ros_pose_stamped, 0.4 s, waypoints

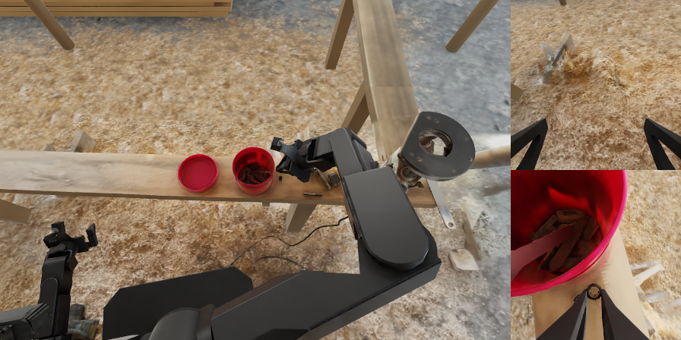R 500 -456 39, 23 54 -81, 91 -42 -2, 14. L 508 276 -201, 82 10 -56, 2 -99 -14, 99. Base. Camera 196 -342 732, 41 -5 -91, -18 -98 -3
right_pose: {position: {x: 0.4997, y: -0.4558, z: 0.0389}, orientation: {x: -0.803, y: -0.510, z: -0.252, w: 0.176}}
right_gripper: {position: 0.0141}
left_pose: {position: {x: 0.5077, y: 0.2765, z: -0.2011}, orientation: {x: -0.883, y: 0.026, z: -0.464, w: 0.068}}
left_gripper: {position: 0.0992}
base: {forward: 0.0000, left: 0.0000, turn_left: 0.000}

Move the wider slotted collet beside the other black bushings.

right_pose: {position: {x: 0.4930, y: -0.4839, z: 0.0427}, orientation: {x: -0.808, y: -0.502, z: -0.257, w: 0.171}}
right_gripper: {position: 0.0074}
left_pose: {position: {x: 0.5078, y: 0.2764, z: -0.2011}, orientation: {x: -0.883, y: 0.026, z: -0.464, w: 0.068}}
